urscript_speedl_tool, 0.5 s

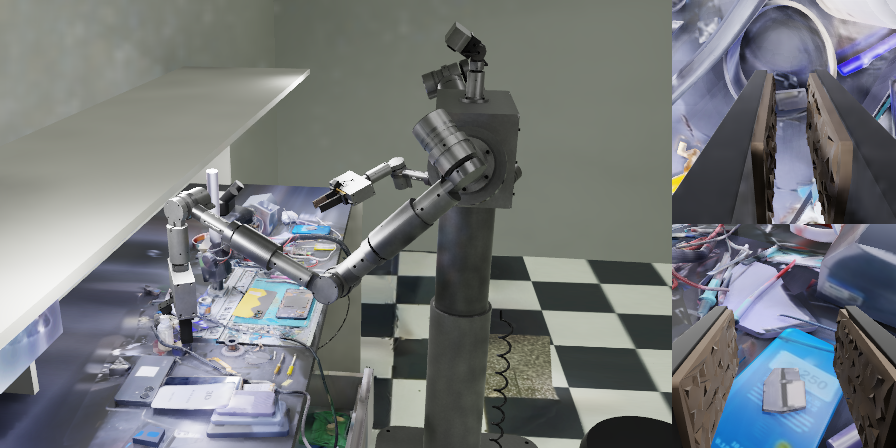R -49 755 2239, -84 35 -42, -45 -1 89, 36. L -333 805 1479, 1 100 0, -29 0 96, 10. Camera 843, 0 34 94, 100 0 0

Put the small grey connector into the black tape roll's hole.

speedl(in_tool([0.000, 0.000, 0.000, 0.00, 0.00, 0.00]), a=5) # right
rq_move(139) # right
speedl(in_tool([0.009, 0.000, 0.005, -0.01, 0.01, -0.06]), a=5) # left
rq_move(255) # left
